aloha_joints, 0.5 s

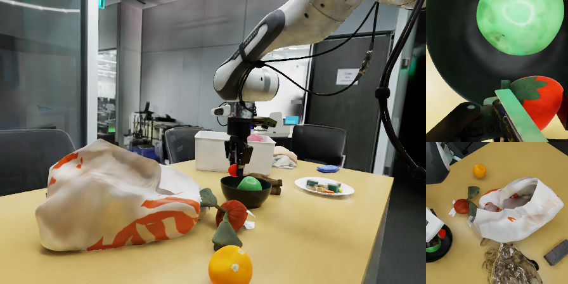R joints -6 15 -17 -111 4 126 -89, 560 -226 110, -3 0 -100, -90 43 2, 39. Camera 95 475 317, 62 -77 -14, -77 -64 7
[-0.108, 0.266, -0.290, -1.941, 0.063, 2.202, -1.559, 0.44]

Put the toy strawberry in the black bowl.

[-0.121, 0.378, -0.274, -1.975, 0.124, 2.370, -1.587, 0.00]
